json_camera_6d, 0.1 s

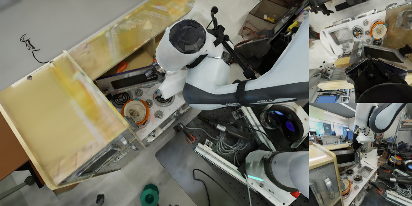R 11 -124 659, -15 2 99, -87 47 -14, 0. Camera 973, 0 -33 -95
{"arm": {"position": [0.011, -0.124, 0.659], "rotation": [0.466, 0.883, 0.050, -0.872, 0.468, -0.145], "gripper": 0.000}}

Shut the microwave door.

{"arm": {"position": [-0.009, -0.166, 0.681], "rotation": [0.528, 0.842, 0.110, -0.821, 0.540, -0.186], "gripper": 0.000}}
